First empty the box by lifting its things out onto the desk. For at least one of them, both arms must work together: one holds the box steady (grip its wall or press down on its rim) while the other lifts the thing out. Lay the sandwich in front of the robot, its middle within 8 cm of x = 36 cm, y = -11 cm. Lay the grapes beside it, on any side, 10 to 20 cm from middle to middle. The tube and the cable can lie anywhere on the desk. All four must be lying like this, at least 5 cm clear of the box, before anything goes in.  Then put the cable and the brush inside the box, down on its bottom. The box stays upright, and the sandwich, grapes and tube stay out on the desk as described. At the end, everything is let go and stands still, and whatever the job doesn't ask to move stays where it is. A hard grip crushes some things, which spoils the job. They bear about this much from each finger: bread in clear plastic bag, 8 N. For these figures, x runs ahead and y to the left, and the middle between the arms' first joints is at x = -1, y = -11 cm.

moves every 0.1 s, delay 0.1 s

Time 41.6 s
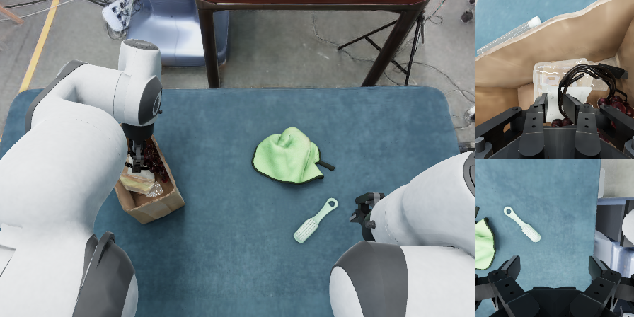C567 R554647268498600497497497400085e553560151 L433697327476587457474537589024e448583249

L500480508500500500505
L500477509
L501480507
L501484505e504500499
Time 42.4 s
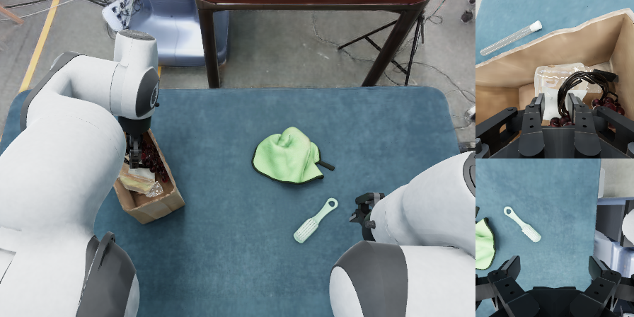C567 R554647268498600497497497400085e553560151 L432693329476587457472536589030e449583249

L502493502
L501495502
L500497502
hold
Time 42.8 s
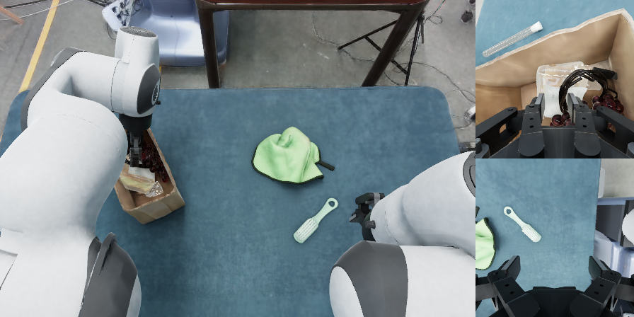C567 R554647268498600497497497400085e553560151 L433691329476587457474537589030e449583249

hold
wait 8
L496493501
L493484503
L492482504500506498500
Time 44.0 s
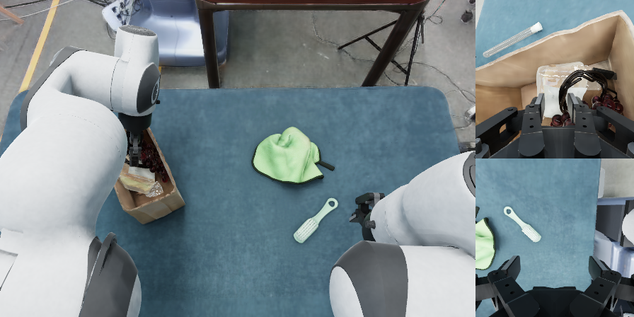C567 R554647268498600497497497400085e553560151 L432690329476587457473537589030e449583248

L492483505500512496500
L492486505500523492500
L492489504500533489500
L490492506501540488500
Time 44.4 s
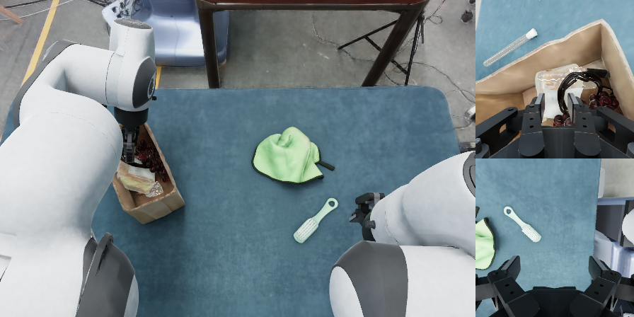C567 R554647268498600497497497400085e553560151 L431687331475588459488539591030e448582248

L491494504501544487500
L491496503501547488500
L492496502501548489500
L493496501500548490500
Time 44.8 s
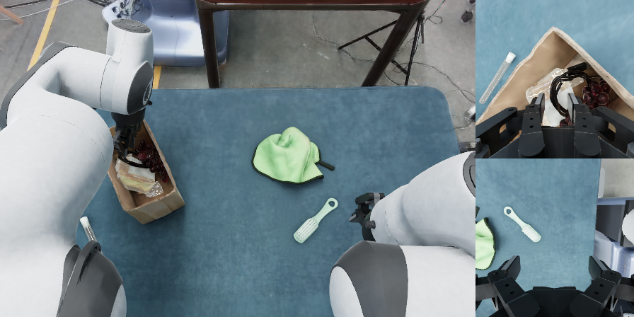C567 R554647268498600497497497400085e553560151 L428687335471591469531539587030e446578245

L494495501500549491500
L494495501499549493500
L495495501499550494500
L496496500498548496500
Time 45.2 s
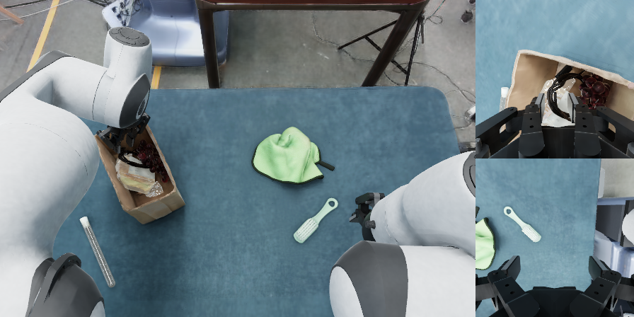C567 R554647268498600497497497400085e553560151 L426687337467593483574537556030e444574241

L497497500498545497500
L498498499499538498500
L499499499500532498500
L498503499500531499500
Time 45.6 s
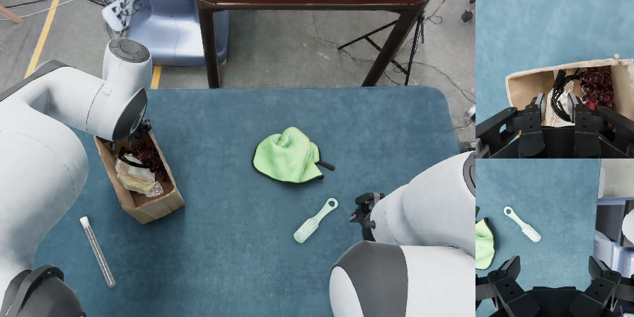C567 R554647268498600497497497400085e553560151 L424688338464593492590536523030e442571239

L497507499499532500500
L498508498500529501500
L500508497500524500500
L502503496501516500500
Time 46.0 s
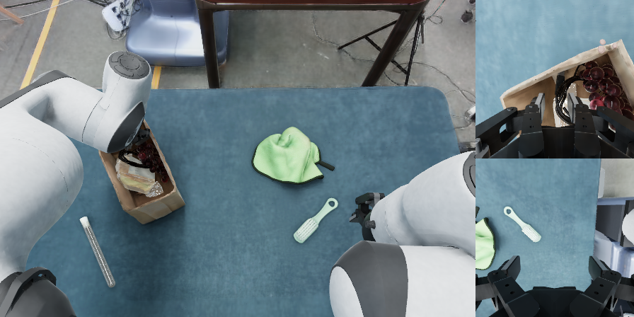C567 R554647268498600497497497400085e553560151 L422691339462593499593538498030e441570238

L504498497502510499500
L504495498502507499500
L504494499503505499500
L504494499503505499500
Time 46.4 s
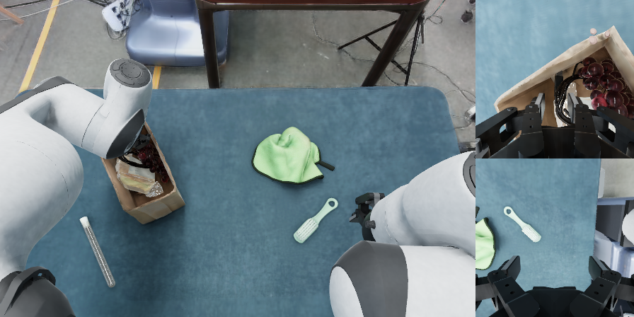C567 R554647268498600497497497400085e553560151 L422692339462593500592537492030e440570238

L504494498503504499500
L503495497502503499500
L502496497
L501497498
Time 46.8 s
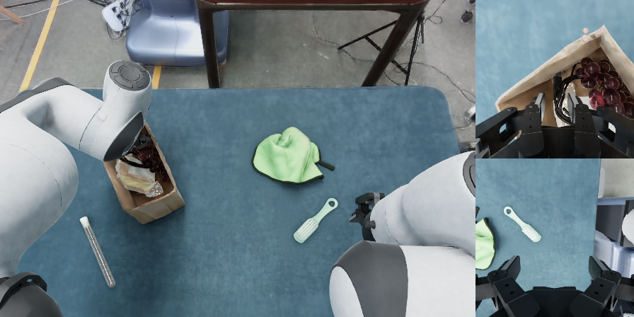C567 R554647268498600497497497400085e553560151 L423691338463593503592537489030e439569237

hold
hold
L500502501
L500503502
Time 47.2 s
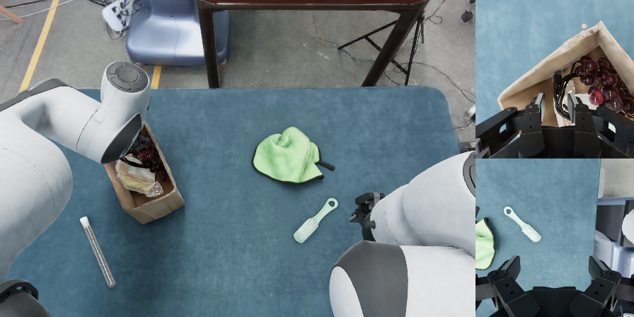C567 R554647268498600497497497400085e553560151 L423690338464593504592537489030e438568236

L500502502
L500502502
L500502502
L500502502
L500502502
L498509503501500501505
L496515505502501502505
L495519505502502502500
L494520503
L493519502
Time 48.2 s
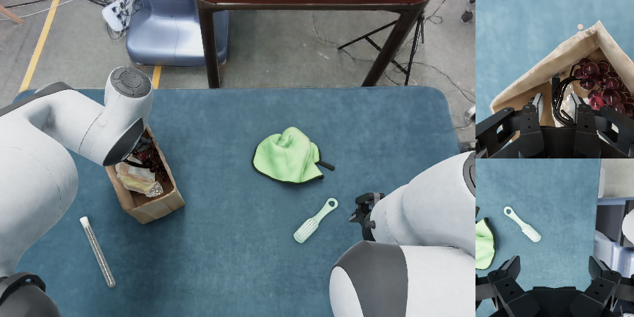C567 R554647268498600497497497400085e553560151 L423694339463593505592538488035e439569238

L493517501
L493514501
L493512501
L494508501
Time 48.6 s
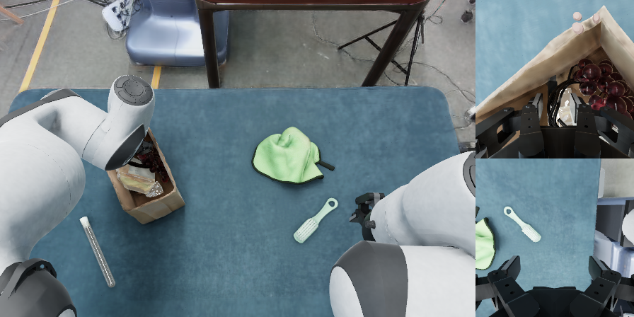C567 R554647268498600497497497400085e553560151 L422699339463593506592538488035e439572240

L495504501
L496502501
L497501501
L497501501
L498501501
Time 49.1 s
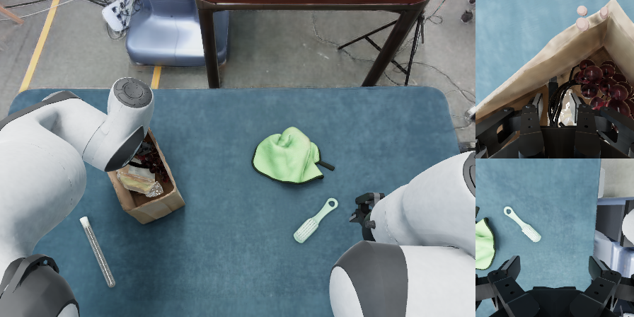C567 R554647268498600497497497400085e553560151 L421701339463593506592538488035e439572241

hold
hold
hold
hold
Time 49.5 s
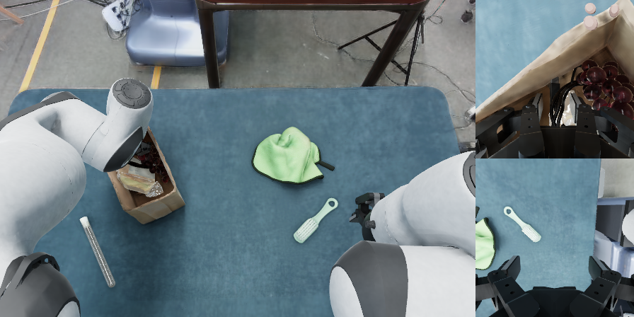C567 R554647268498600497497497400085e553560151 L421701339462592506592538488035e439573241

hold
hold
hold
hold
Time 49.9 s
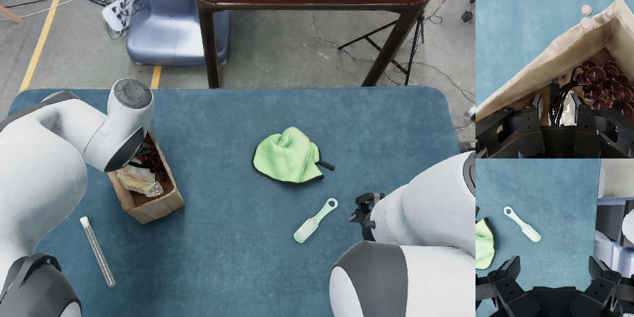C567 R554647268498600497497497400085e553560151 L421701339462592506592538488035e440573241

hold
hold
L500500500500500500465
L500500500500500500465
L500500500500500500469
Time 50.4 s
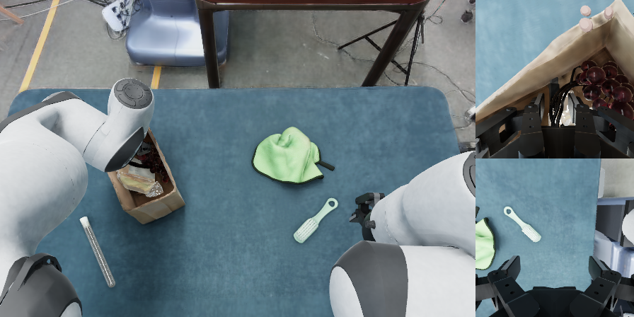C567 R554647268498600497497497400085e553560151 L421701339462592506592538488021e440573241

L499500500500500500479
L499500500500499500487
L498500499500499500488
L498500499500499500488
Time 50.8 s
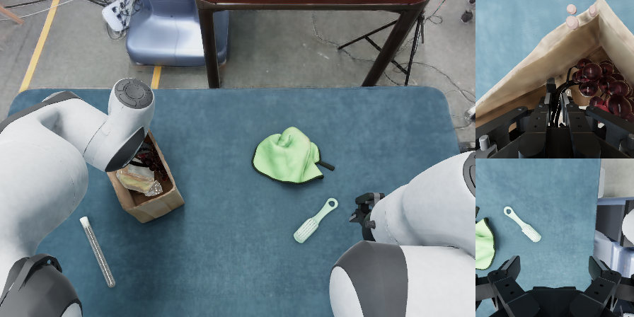C567 R554647268498600497497497400085e553560151 L421701339462592506592538488012e440573241

hold
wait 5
L497498498498497502490
L496496496496493504490
L495493495493490505490
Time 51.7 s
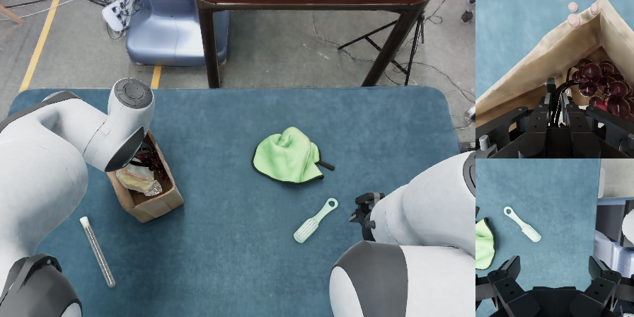C567 R554647268498600497497497400085e553560151 L421701339462592506592539490012e440573241

L496491496492489506490
L499486497490490507489
L502482498487492507490
L507475499485500503490
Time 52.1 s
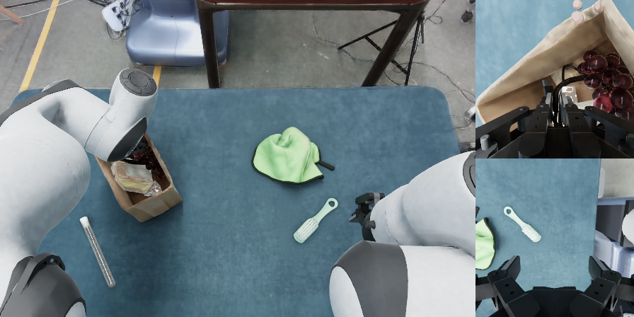C567 R554647268498600497497497400085e553560151 L417697336455589495589545496010e441573242

L511470500483507498490
L513463500483511494490
L513457499484512492490
L514443498488509492490
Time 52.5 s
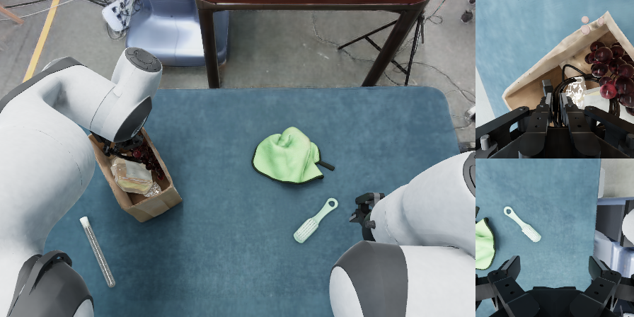C567 R554647268498600497497497400085e553560151 L417688336452586483587546485010e441573242

L514430496491506492490
L514426495494504493490
L514427494496503493490
L514443494497502494490
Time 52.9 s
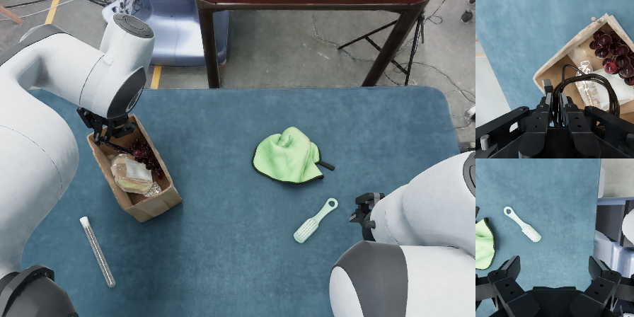C567 R554647268498600497497497400085e553560151 L417669336453586480588544479010e440570238

L514459493497502494490
L514478494496502494490
L513491495496502495490
L513497496496502495490
